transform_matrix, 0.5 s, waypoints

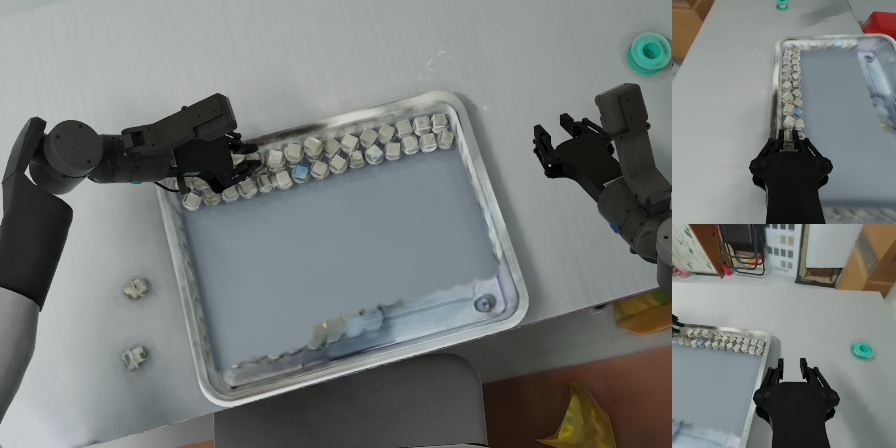R 449 -274 151, 77 27 -57, 33 -94 -1, 29. L 468 108 70, 15 -75 -64, -98 -19 -1, 15. Camera 127 22 1134, 22 -2 -98, -8 -100 0
right matrix: 0.544 0.328 0.772 0.449 0.185 -0.945 0.271 -0.274 0.818 -0.005 -0.575 0.151; gripper: 0.029
left matrix: 0.120 -0.981 0.152 0.468 -0.633 -0.193 -0.750 0.108 0.765 -0.006 -0.644 0.070; gripper: 0.015

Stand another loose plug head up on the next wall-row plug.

right matrix: 0.543 0.329 0.773 0.449 0.185 -0.944 0.272 -0.274 0.819 -0.004 -0.574 0.151
left matrix: 0.116 -0.982 0.146 0.469 -0.634 -0.186 -0.751 0.106 0.765 -0.006 -0.644 0.067; gripper: 0.028
